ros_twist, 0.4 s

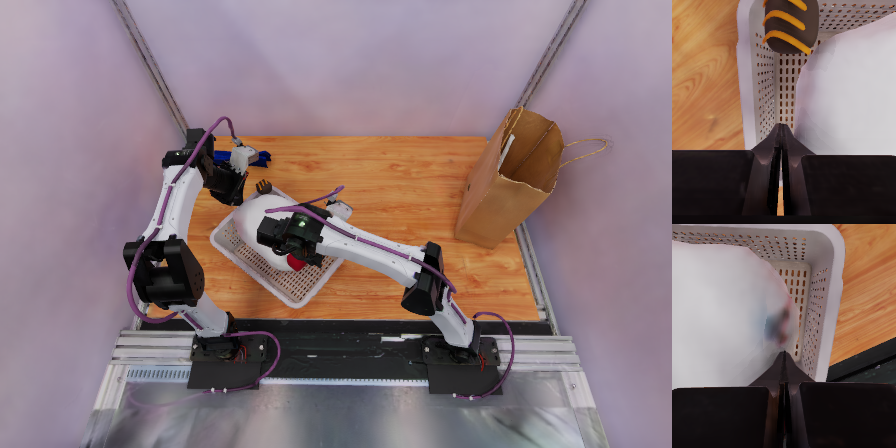R 199 76 192, 52 -14 -84, -53 -83 -18, 0. L 357 290 183, 38 -35 -86, -60 -80 6, 0. Camera -172 12 954, 51 1 -86, 1 -100 -1

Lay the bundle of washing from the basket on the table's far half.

right_twist: {linear: {x: -0.010, y: -0.013, z: -0.003}, angular: {x: -0.06, y: 0.04, z: 0.02}}
right_gripper: {position: 0.000}
left_twist: {linear: {x: 0.005, y: 0.006, z: -0.004}, angular: {x: 0.03, y: 0.00, z: 0.01}}
left_gripper: {position: 0.000}
